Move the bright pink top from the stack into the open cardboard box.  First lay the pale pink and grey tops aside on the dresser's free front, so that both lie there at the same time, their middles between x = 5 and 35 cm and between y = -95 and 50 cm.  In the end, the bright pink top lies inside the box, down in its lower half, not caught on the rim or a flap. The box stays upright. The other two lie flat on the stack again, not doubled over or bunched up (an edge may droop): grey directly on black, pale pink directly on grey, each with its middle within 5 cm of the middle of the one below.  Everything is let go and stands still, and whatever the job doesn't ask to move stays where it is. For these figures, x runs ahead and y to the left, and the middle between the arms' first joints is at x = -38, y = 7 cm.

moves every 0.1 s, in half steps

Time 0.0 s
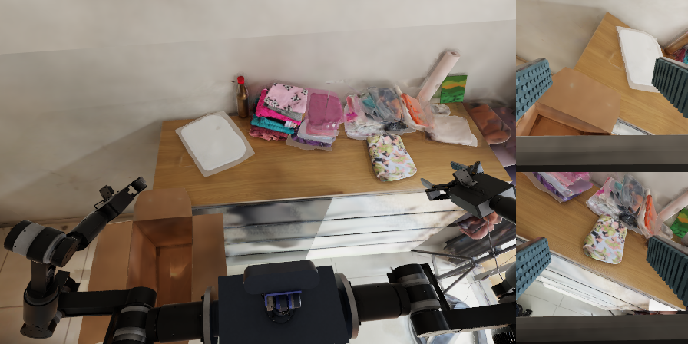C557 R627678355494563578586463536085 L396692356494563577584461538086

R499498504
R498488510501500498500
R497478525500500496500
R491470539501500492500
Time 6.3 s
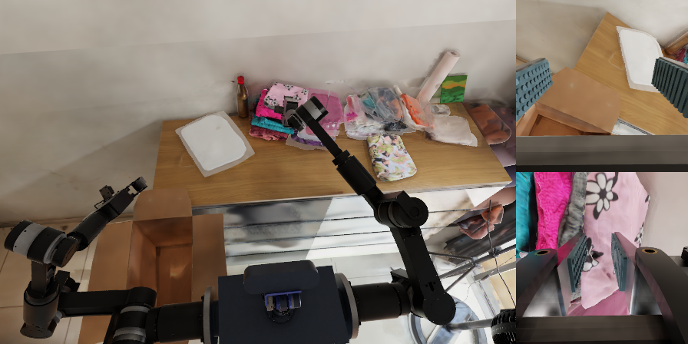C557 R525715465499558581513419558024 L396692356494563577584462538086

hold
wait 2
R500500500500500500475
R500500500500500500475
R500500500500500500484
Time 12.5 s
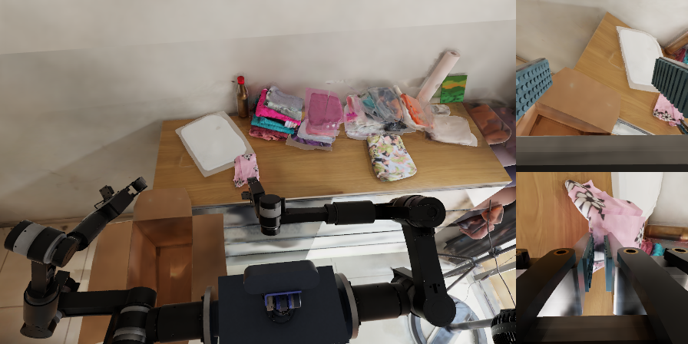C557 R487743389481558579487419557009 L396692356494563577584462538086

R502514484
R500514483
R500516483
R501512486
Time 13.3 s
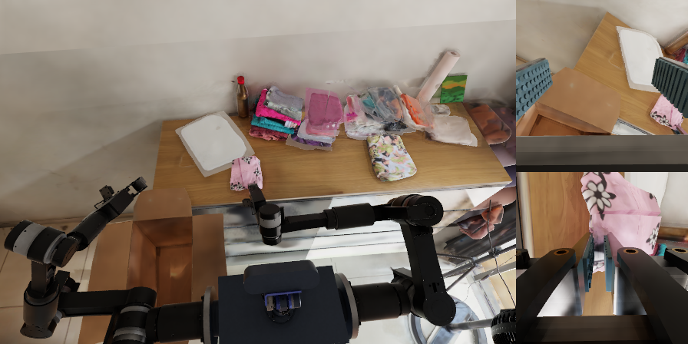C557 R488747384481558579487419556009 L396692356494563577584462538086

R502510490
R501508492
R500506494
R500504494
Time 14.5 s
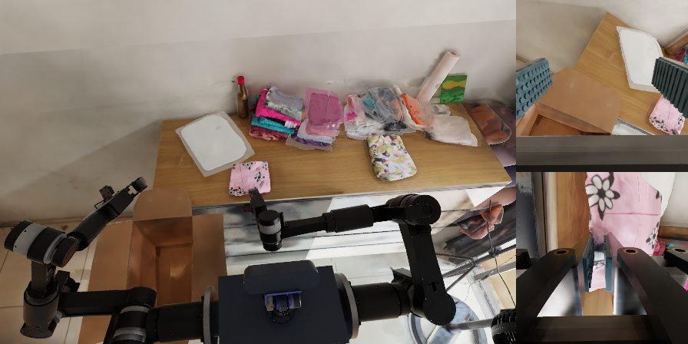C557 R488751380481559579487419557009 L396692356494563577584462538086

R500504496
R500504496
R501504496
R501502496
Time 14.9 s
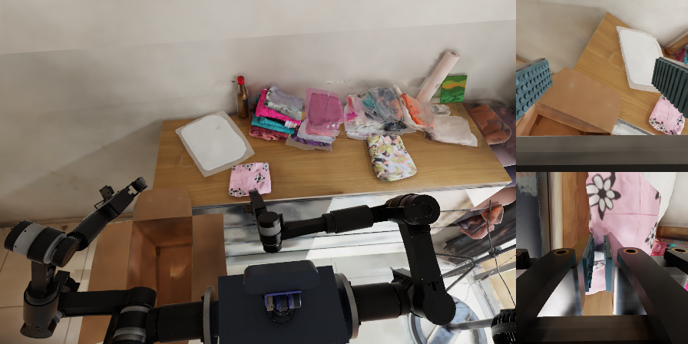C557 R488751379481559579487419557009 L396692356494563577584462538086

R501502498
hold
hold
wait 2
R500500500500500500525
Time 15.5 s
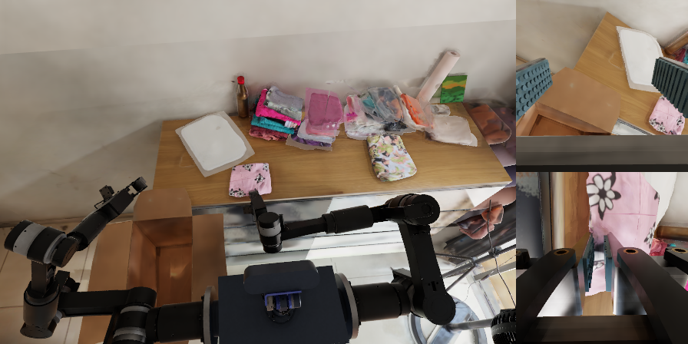C557 R488752379481559579487419557009 L396692356494563577584462538086

R499500497500500500525
R500500500500500500523
R500500500500500500508
hold
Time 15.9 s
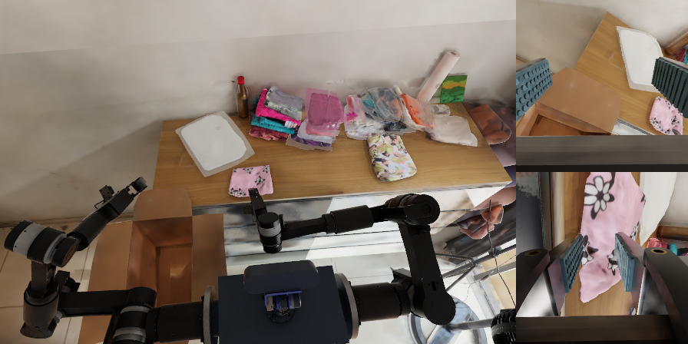C557 R488752379481559579487419557031 L396692356494563577584462538086

hold
hold
hold
hold
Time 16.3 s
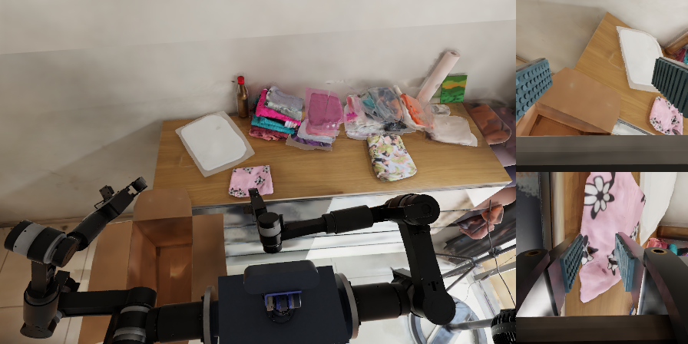C557 R488752379481559579487419557031 L396692356494563577584462538086

R506466479
R511432455
R508408462
R506400479
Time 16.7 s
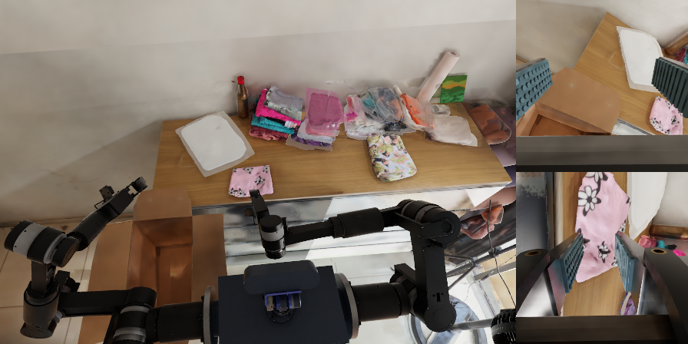C557 R490739371481559578486420558031 L396692356494563577584462538086

R503438493
R500480500
hold
hold
R499498504
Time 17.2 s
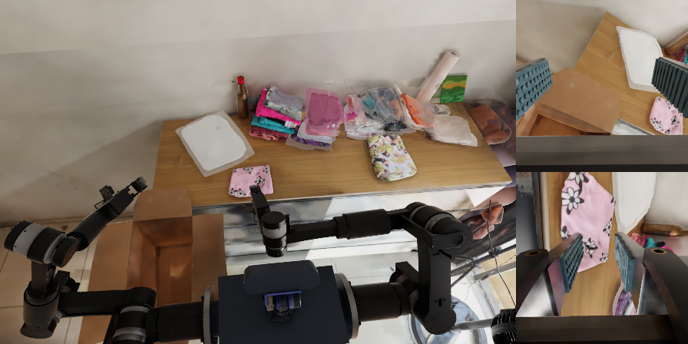C557 R490733372481559579486419557031 L396692356494563577584462538086

R491488518499500504500
R482474540498502506500
R478462562498504506500
R479454582497504507500
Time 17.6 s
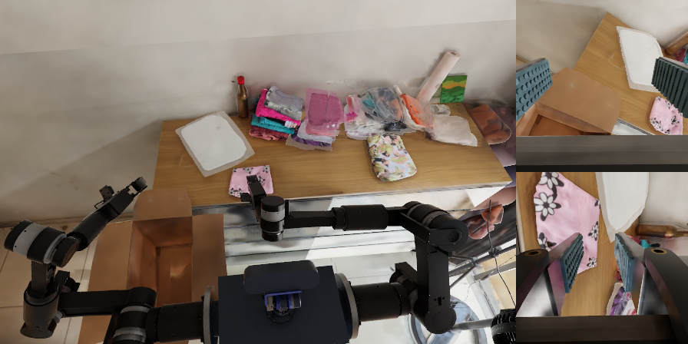C557 R487727381480559578490420559031 L396692356494563577584462538086

R485450599496506509500
R495448616498508510500
R507448630499510508500
R524454641499510508500
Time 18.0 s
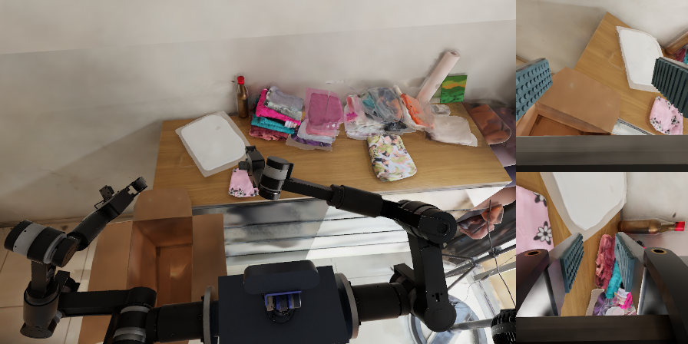C557 R487716407481559579498420560031 L396692356494563577584462538086

R542462645499512508500
R558472643500514506500
R571482637499514502500
R581492628500514500500
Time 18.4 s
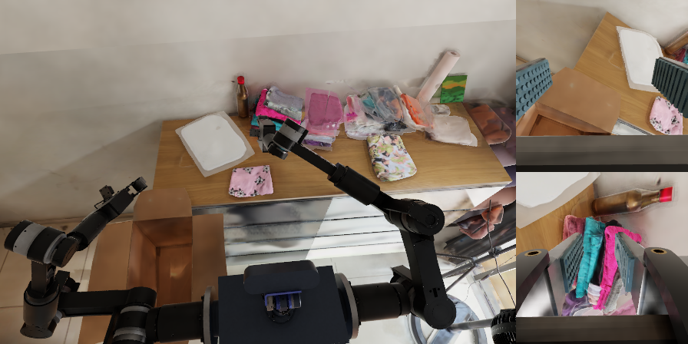C557 R500710436487558580506420559031 L396692356494563577584462538086

R584502615500514500500
R582508597498514499500
R573510576498512499500
R555510552499508497500
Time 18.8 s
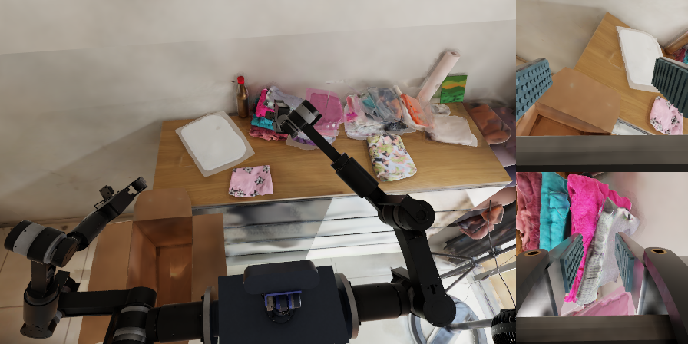C557 R516711455494559581510420559031 L396692356494563577584462538086

R531508530
R511504511
hold
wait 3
R502506505
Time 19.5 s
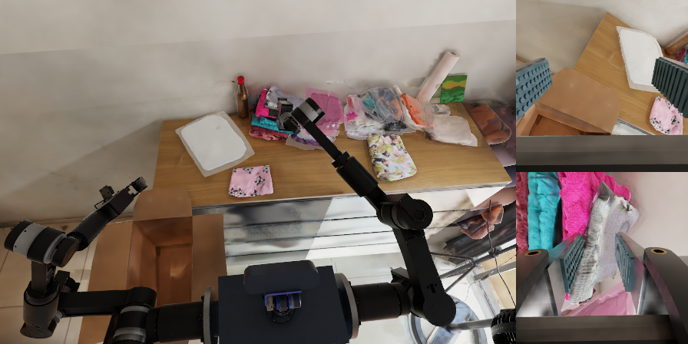C557 R518712458496559580510420559031 L396692356494563577584462538086

R503512510
R501514509
R502512507
R503510508
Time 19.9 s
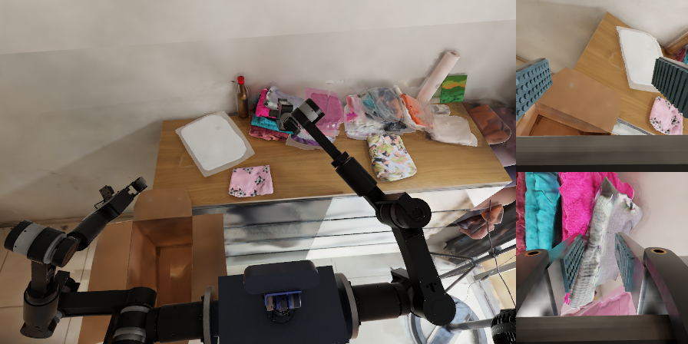C557 R519714459496559580510420559031 L396692356494563577584462538086

R502508507
R502508507497500501500
R500508506
R500506504
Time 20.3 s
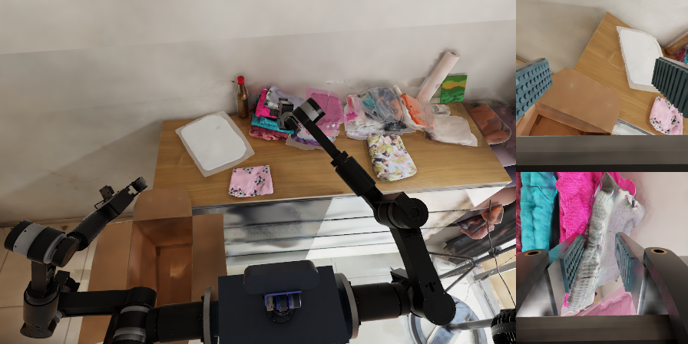C557 R519716461496560580511421560031 L396692356494563577584462538086

R500506504
R500506504
R501506503
R501504503
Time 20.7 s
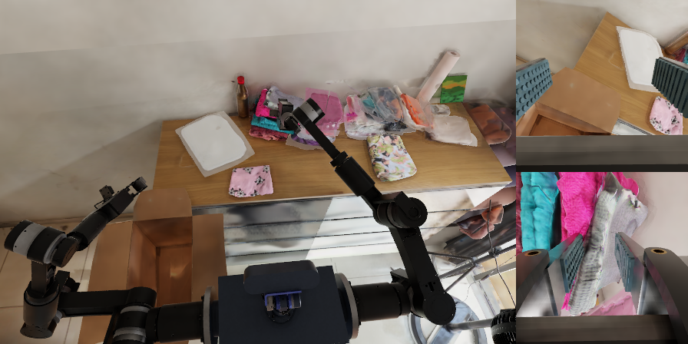C557 R519717462495560580511421560031 L396692356494563577584462538086

R501504503
R501504503
R500504504
R500504504
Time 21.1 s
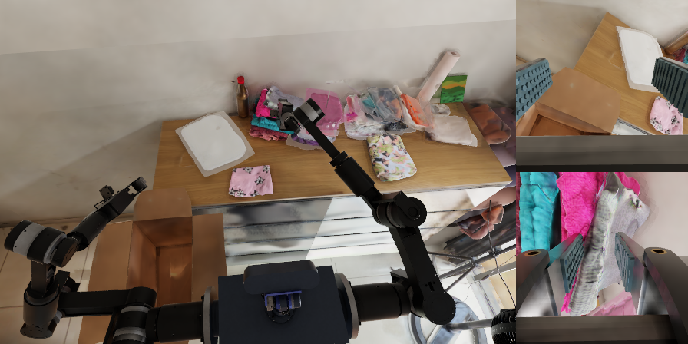C557 R519718462495560580511421560031 L396692356494563577584462538086

R501504503
hold
R501504503
R500504504
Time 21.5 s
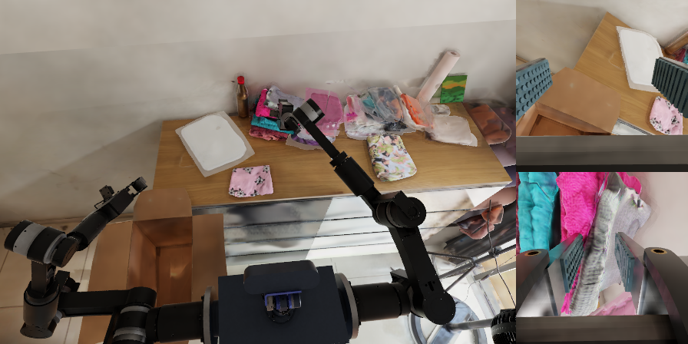C557 R519718463495560580511421560031 L396692356494563577584462538086

R500504504
hold
hold
hold
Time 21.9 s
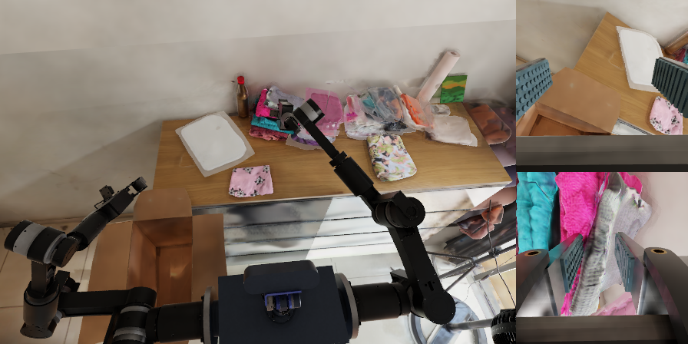C557 R519719463495560580511421560031 L396692356494563577584462538086

hold
hold
R500500500500500500468
R500500500500500500468
R500500500500500500478
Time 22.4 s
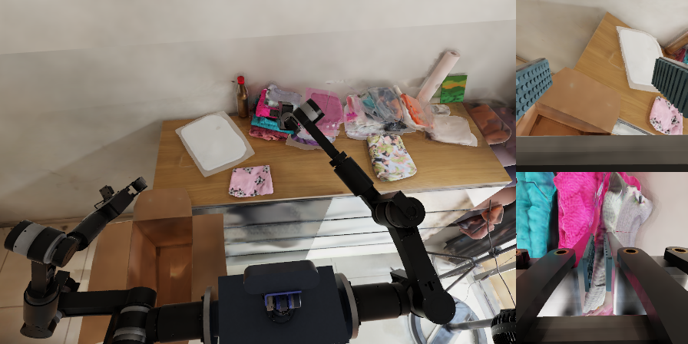C557 R519718463495560580510421560009 L396692356494563577584462538086

R500500500500502500491
R500500500500502500491
R498500499500500500491
hold
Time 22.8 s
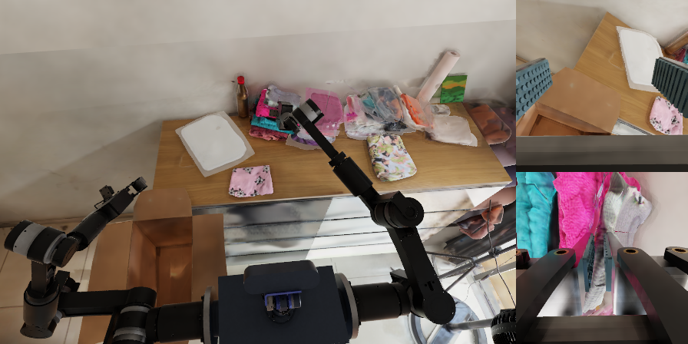C557 R519718463495560580511421560009 L396692356494563577584462538086

hold
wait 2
R500462494504496495491
R501422487509492488491
R502404479513490488491
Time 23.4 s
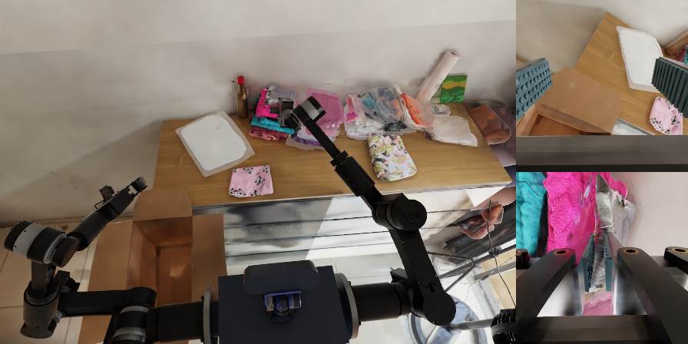C557 R519709462496557582504418557009 L396692356494563577584462538086

R501406477513490488491
R505412465508496490491
R502418451504500495491
R501426438501502498491
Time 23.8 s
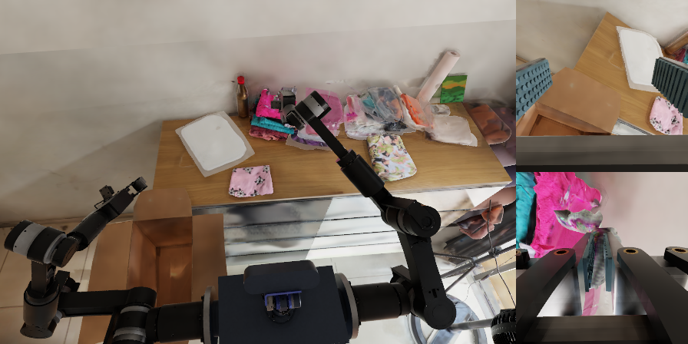C557 R520692453496553584498415553009 L396692356494563577584462538086

R499434431498504499491
R502436430496504499491
R500436429496504499491
R499462459
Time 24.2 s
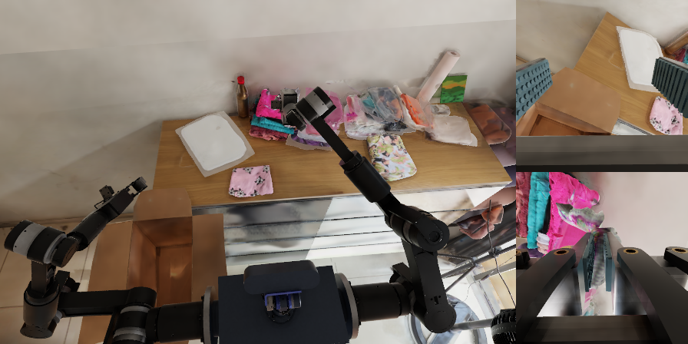C557 R520680439499555583499417555009 L396692356494563577584462538086

R498488488
hold
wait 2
R501500498
R501504492
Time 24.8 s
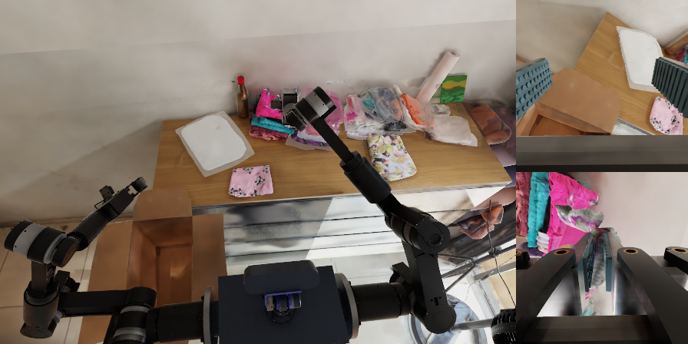C557 R520679438499555583499417555009 L396692356494563577584462538086

R501508481
R507512472497500501491
R513518466
R516522459497500503491
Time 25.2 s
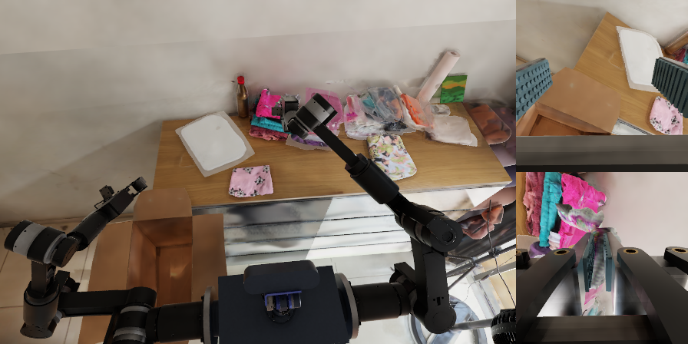C557 R521683432499557582500418557009 L396692356494563577584462538086

R521528452
R526532446496502500491
R532536442
R536542437498502499491
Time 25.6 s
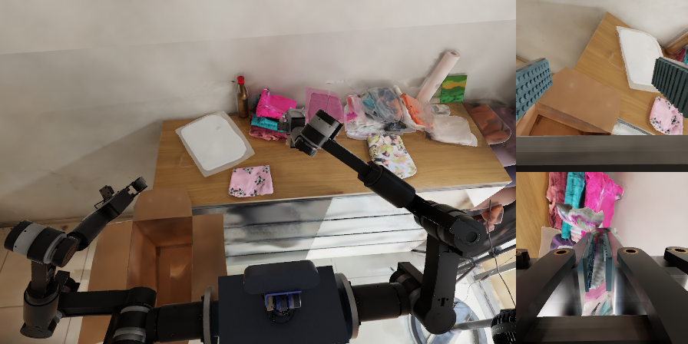C557 R526690420499559581501419559009 L396692356494563577584462538086

R541544434498502499491
R543546435496504499491
R544546438
R542544441
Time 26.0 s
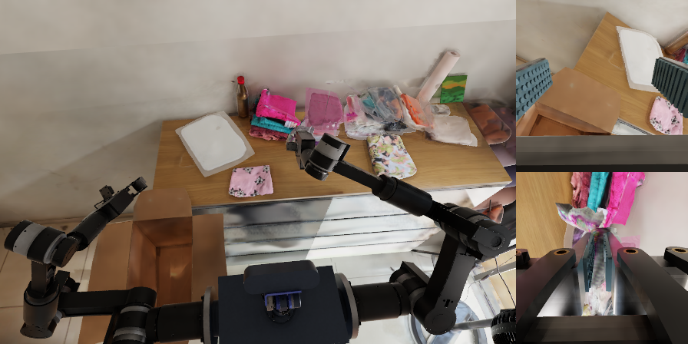C557 R534700406501560580502420560009 L396692356494563577584462538086

R541538450499504497491
R535532460
R525526469
R515514482
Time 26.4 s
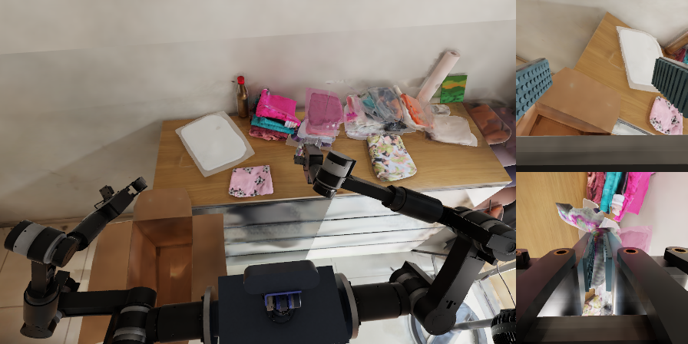C557 R540707399503561579502421561009 L396692356494563577584462538086

R507504494
hold
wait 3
R502512501
R501524503
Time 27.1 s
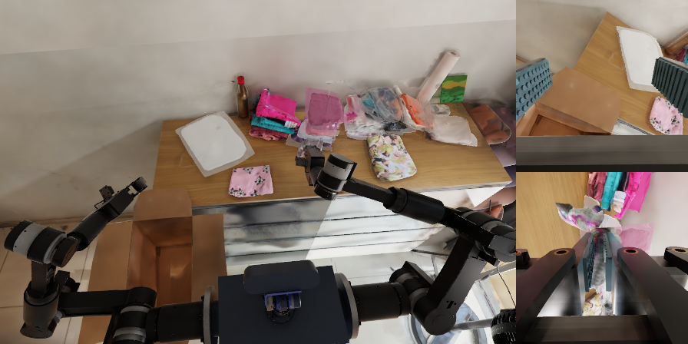C557 R541708398504561580502420560009 L396692356494563577584462538086

R502528505
R502528505
R502530505
R500530504
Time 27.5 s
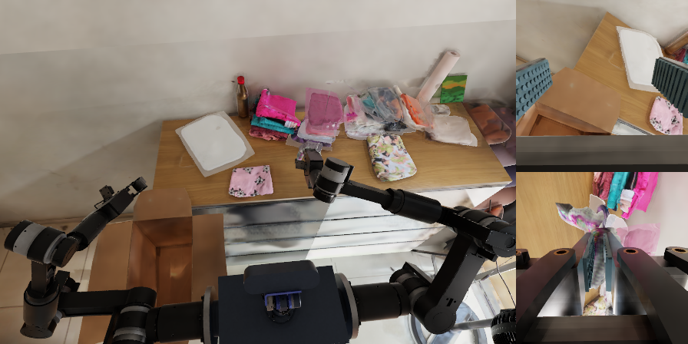C557 R541714399504561580502420560009 L396692356494563577584462538086

R502530505
R503526503
R503526503
R500528504
